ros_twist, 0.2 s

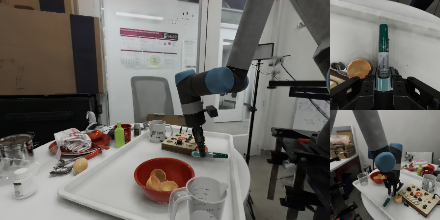R 371 -90 46, -24 -8 -97, -29 96 0, 22. Camera 275 488 307, 39 -90 -18, -92 -40 1

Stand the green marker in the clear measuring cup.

twist: {linear: {x: 0.001, y: 0.000, z: 0.041}, angular: {x: 0.00, y: 0.00, z: 0.00}}
gripper: {position: 0.000}
